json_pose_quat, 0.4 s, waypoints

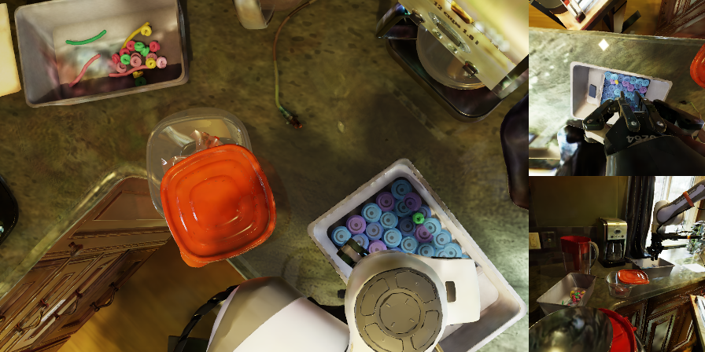R 382 -241 133, -2 1 -100, 62 79 -1, 29. Camera 468 -213 999, 5 16 -99, 6 -99 -16
{"arm": {"position": [0.382, -0.241, 0.133], "rotation": [0.013, -0.327, -0.945, 0.001], "gripper": 0.029}}

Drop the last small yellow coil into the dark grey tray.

{"arm": {"position": [0.360, -0.259, 0.103], "rotation": [0.000, -0.311, -0.950, -0.002], "gripper": 0.030}}
